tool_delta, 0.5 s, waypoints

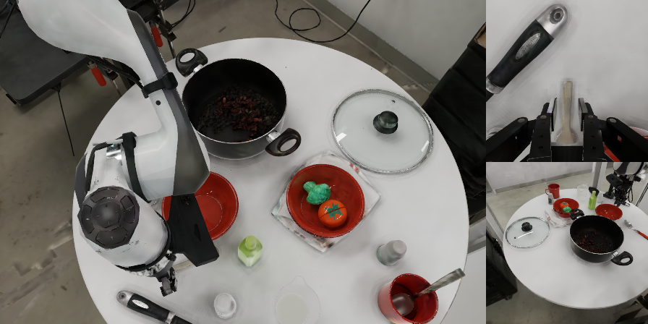R -155 738 145, 1 100 2, -40 -1 92, 30. Camera 774, -1 89 46, 100 1 0

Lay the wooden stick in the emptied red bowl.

R494501507502502502499
